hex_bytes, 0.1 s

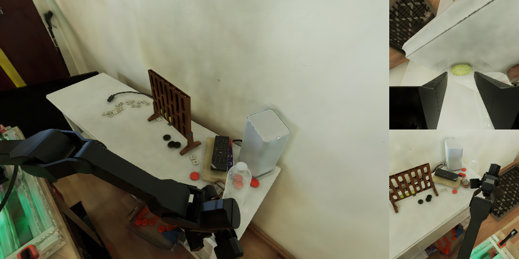R 97 568 211, 59 78 21, -32 -2 95, 42. Camera 586, 0 69 73, 100 0 0

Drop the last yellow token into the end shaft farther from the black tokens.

7FC80980380080080083E
